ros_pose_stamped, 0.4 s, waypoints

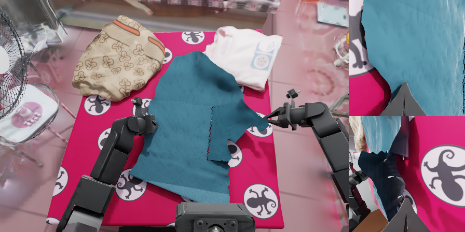R 470 -280 94, 20 75 -64, -6 -64 -77, 0. L 464 135 32, 39 -54 -75, -7 -83 56, 0. Camera 85 44 849, 46 2 -89, 3 -100 -1
right_pose: {position: {x: 0.4696, y: -0.2799, z: 0.0940}, orientation: {x: -0.902, y: 0.069, z: -0.078, w: 0.420}}
right_gripper: {position: 0.0000}
left_pose: {position: {x: 0.4641, y: 0.1353, z: 0.0322}, orientation: {x: 0.935, y: 0.026, z: 0.202, w: 0.292}}
left_gripper: {position: 0.0000}

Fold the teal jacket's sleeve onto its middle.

right_pose: {position: {x: 0.4684, y: -0.2197, z: 0.1720}, orientation: {x: -0.895, y: 0.029, z: -0.093, w: 0.435}}
left_pose: {position: {x: 0.4501, y: 0.1402, z: 0.0060}, orientation: {x: 0.942, y: 0.040, z: 0.174, w: 0.283}}
